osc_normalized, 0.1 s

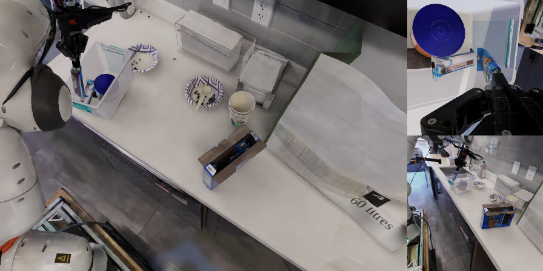R 416 428 202, -42 -21 -88, -82 -33 47, 2. Camera 201 -308 949, 35 29 -89, 66 -75 1

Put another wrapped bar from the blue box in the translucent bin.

[0.000, 0.000, -0.050, -0.003, 0.009, -0.006, 1.00]
